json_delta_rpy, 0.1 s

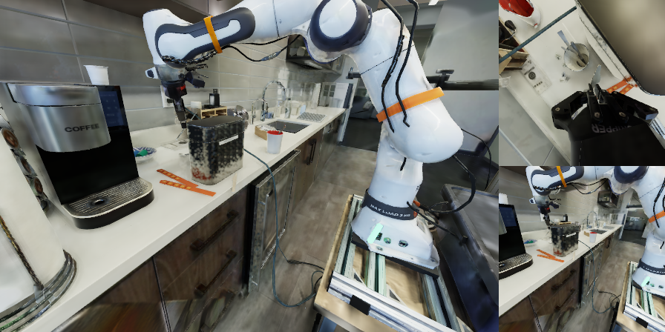R 715 153 192, 9 -25 -96, -79 57 -22, 12. Camera 90 635 354, 49 -77 -40, -83 -55 5

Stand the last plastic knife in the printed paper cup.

{"arm": {"position": {"x": 0.5, "y": -11.2, "z": 1.3}, "rotation": {"roll": -0.9, "pitch": 1.8, "yaw": 2.0}, "grip": 0.00}}
